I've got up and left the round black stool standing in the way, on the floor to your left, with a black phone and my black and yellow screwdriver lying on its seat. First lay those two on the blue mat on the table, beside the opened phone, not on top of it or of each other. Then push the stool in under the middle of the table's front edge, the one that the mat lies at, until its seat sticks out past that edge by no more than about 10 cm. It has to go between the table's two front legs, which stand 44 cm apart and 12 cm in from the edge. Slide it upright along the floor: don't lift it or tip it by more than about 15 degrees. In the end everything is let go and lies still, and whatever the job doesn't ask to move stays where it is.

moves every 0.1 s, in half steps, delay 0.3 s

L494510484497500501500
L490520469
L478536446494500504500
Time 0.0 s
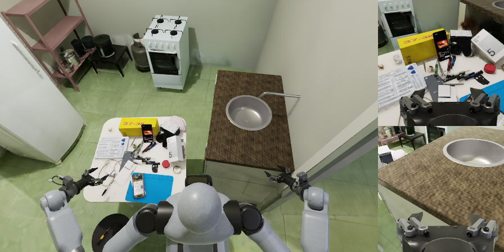C556 R611774360469560574592500539090e609743219 L358772355539557572588500452090e382744228

L471546432489500506500e516456463
L466560415486498507500e520444459
L461574400485498509500
L458582396483498508460
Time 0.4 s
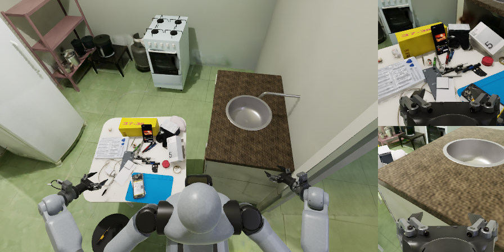C556 R611774360469560574592500539090e609743219 L356777348539560570587500451090e384743225

L462584402484498506460e515456476
L463586407484500506469e508450482
L463594401482498507487
L462596409483498510500
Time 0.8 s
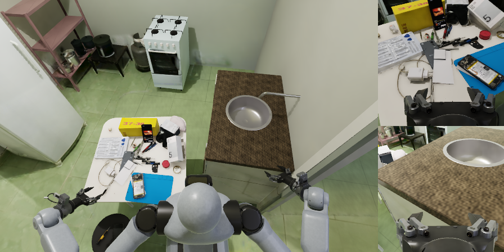C556 R611774360469560574592500539090e609743219 L349792329535569564587501451070e388736218

L465598412483500508500e496478500
L466600419482500507500e488478508
L466604419479498508500
L467606426481500509500
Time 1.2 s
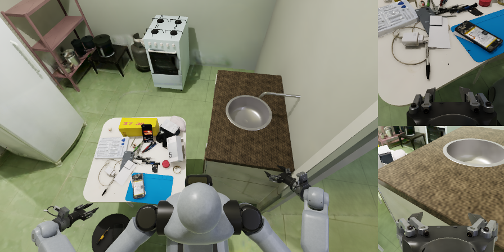C556 R611774360469560574592500539090e609743219 L341811310530578556587501451049e389730216

L469608432483500508500
L470612439483500508500
L471614441483500510500
L472616450483500510500
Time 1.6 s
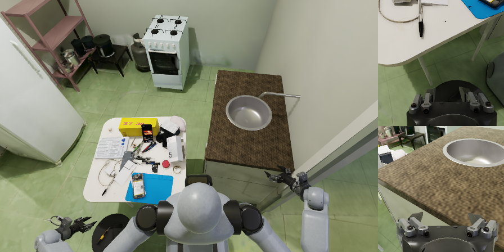C556 R611774360469560574592500539090e609743219 L334832295524586544587501451049e387729218

L473618453483500508500
L475620458483500508500
L474622460481500509500
L481608470483500508500
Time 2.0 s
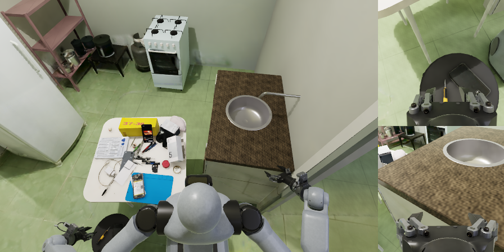C556 R611774360469560574592500539090e609743219 L327856283518593533587501451049e383736224

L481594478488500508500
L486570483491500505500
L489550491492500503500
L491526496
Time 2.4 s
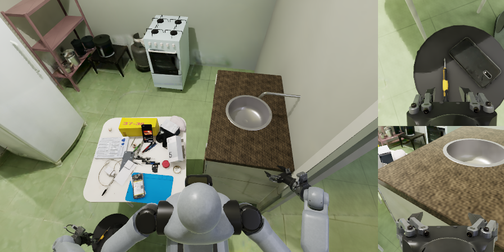C556 R611774360469560574592500539090e609743219 L323877276512597523587501450049e380746232

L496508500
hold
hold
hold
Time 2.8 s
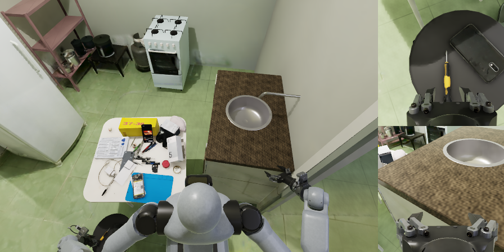C556 R611774360469560574592500539090e609743219 L321888273510598517587500450049e379754238

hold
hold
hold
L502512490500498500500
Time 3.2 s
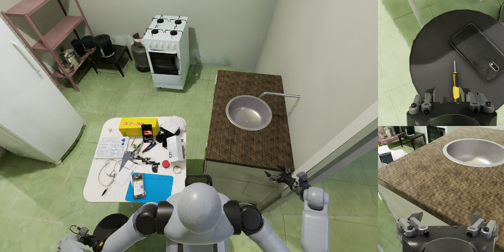C556 R611774360469560574592500539090e609743219 L321888273510598517587500450049e379754238

L507524479500496500500
L512536468500494500500
L514538464500494500500
L511524476
L508524488
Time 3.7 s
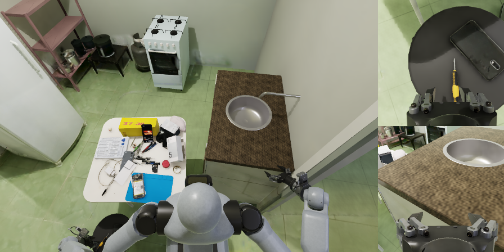C556 R611774360469560574592500539090e609743219 L321891271509598518587501451049e380756238

L507528494501498498500
L510528493
L507522490
L506518496
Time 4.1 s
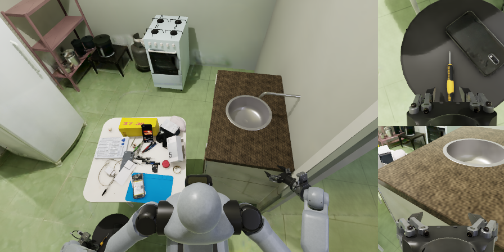C556 R611774360469560574592500539090e609743219 L322896267508598518588501453049e382760239

L504516500
L504514502
L504514500
L504512500
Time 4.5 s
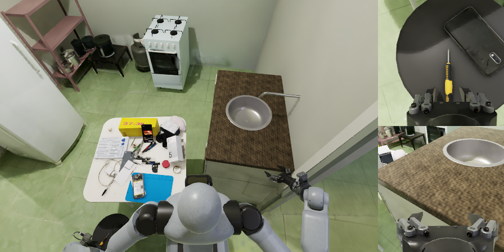C556 R611774360469560574592500539090e609743219 L323900266509598518589500454049e382764242

L506510501
L504512500
L505508498500498500460
L505504498500498500460
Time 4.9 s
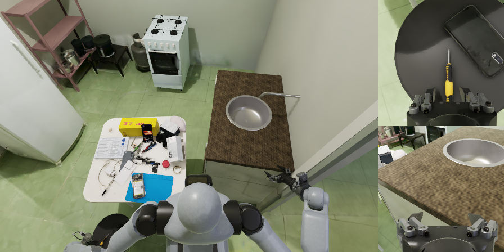C556 R611774360469560574592500539090e609743219 L323902267509598518589500454049e383766243

L504502500500500500464
L504502502500500500482
L504502500501500498489
L505502498501500498489
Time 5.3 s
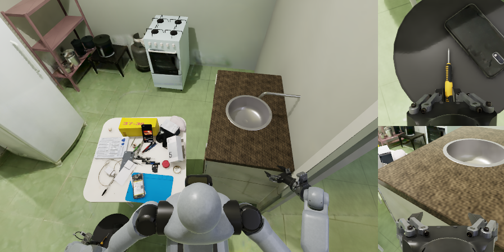C556 R611774360469560574592500539090e609743219 L323904267508598518589501454015e383767244

L503502499500498500489
hold
hold
hold
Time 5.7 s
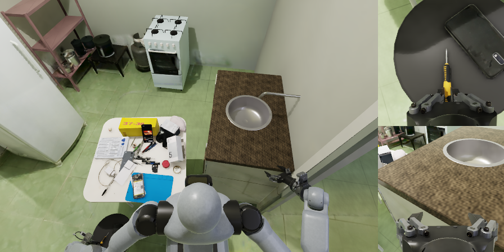C556 R611774360469560574592500539090e609743219 L323904267509598518589501454012e383767244

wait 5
L503482499500502500490
L503462499
L504432502500508500490
L506410507502512501490
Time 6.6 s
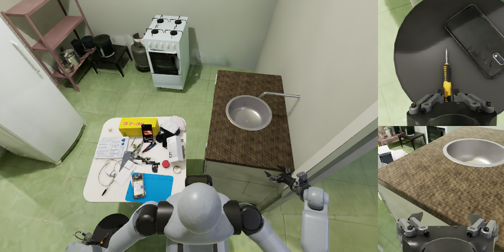C556 R611774360469560574592500539090e609743219 L324903267508598518589501454012e383765243

L518388513502518501490
L531374514500524500490
L539368520500530500490
L548370521500532500490
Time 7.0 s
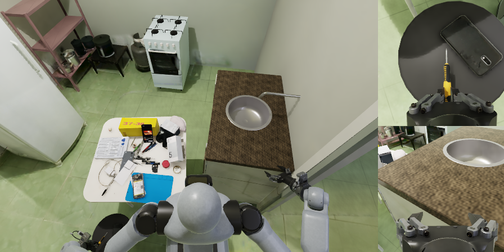C556 R611774360469560574592500539090e609743219 L326889266509598517587501450012e382752233

L555374520501534498490
L557378519501534498490
L560380522502536501490
L566380523502538501490
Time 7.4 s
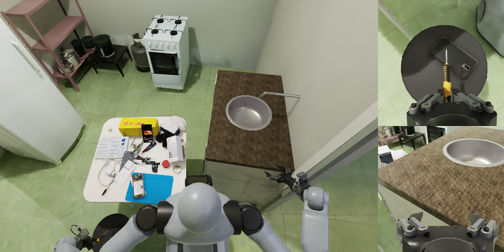C556 R611774360469560574592500539090e609743219 L332866269512598515577501436012e382731223

L576388531500538500490e556470453
L581398540500538500490e558496453
L588412568506536501490
L594424570504534502490
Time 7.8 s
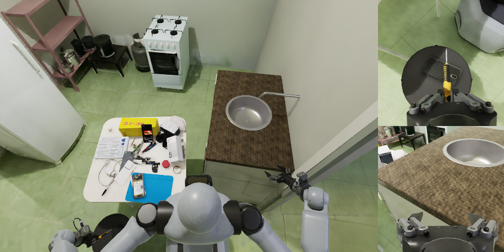C556 R611774360469560574592500539090e609743219 L347839271517598510556499417012e390712215

L603440568500532500490e518518484
L605452573500530500490e506534492
L607466589504528500490
L608476587503528499490
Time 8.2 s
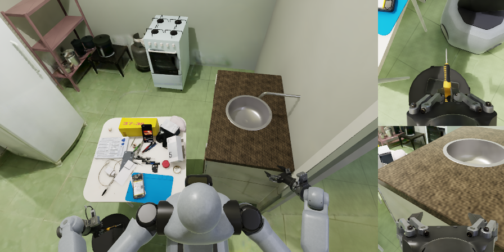C556 R611774360469560574592500539090e609743219 L366822282519598506534499406012e397709210

L609484585503526499490
L608490587502524501490
L608498587502524501490
L609502585501524498490
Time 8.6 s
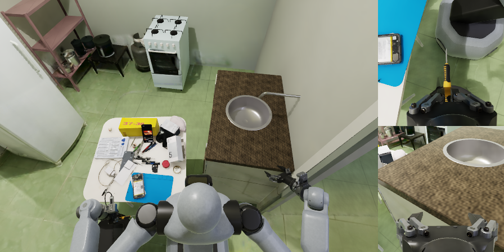C556 R611774360469560574592500539090e609743219 L387816298520598503517500401012e393713213

L607508585501520498490
L608512587501520498490
L594514574501518498490
L579514563500514500490
